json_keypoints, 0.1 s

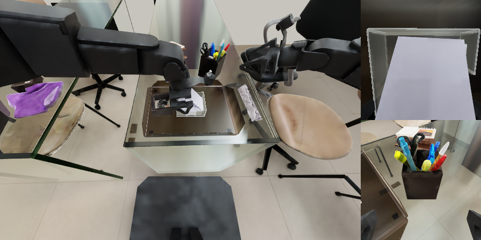R 625 -220 131, 54 72 -44, 80 -60 0, 99. L 507 7 41, 1 -22 -98, -100 -2 -1, 88. Base. Camera 222 24 396, 50 0 -86, 0 -100 0
{"right": {"points": [560.3, -306.6, 183.7, 577.4, -184.6, 131.0, 672.8, -255.9, 131.4]}, "left": {"points": [505.9, 33.6, 157.7, 453.2, 6.2, 40.2, 561.6, 8.6, 41.1]}, "base": [0.0, 0.0, 0.000]}

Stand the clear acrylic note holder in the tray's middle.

{"right": {"points": [560.4, -306.6, 183.7, 577.0, -184.3, 131.0, 673.2, -256.1, 131.4]}, "left": {"points": [508.2, 33.7, 155.8, 449.5, 6.3, 38.4, 569.4, 9.5, 38.9]}}
